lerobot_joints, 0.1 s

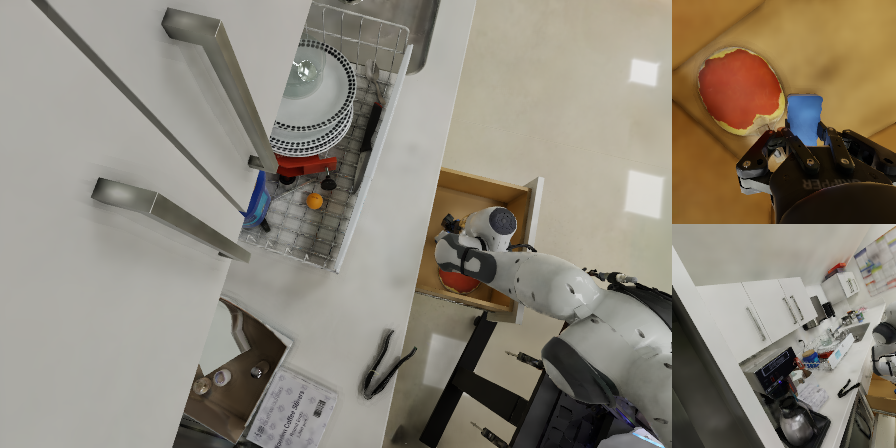R joints -28 91 -9 -73 43 167 36, 466 -371 -317, 9 -2 -100, 96 -28 9, 47. Camera 688 9 938, 10 -18 -98, -87 -50 0
{"j1.pos": -27.7, "j2.pos": 90.6, "j3.pos": -8.6, "j4.pos": -73.5, "j5.pos": 42.9, "j6.pos": 167.3, "j7.pos": 36.4, "grip.pos": 54}

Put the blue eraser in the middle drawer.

{"j1.pos": -26.6, "j2.pos": 96.7, "j3.pos": -11.4, "j4.pos": -65.0, "j5.pos": 41.0, "j6.pos": 164.1, "j7.pos": 39.6, "grip.pos": 9}
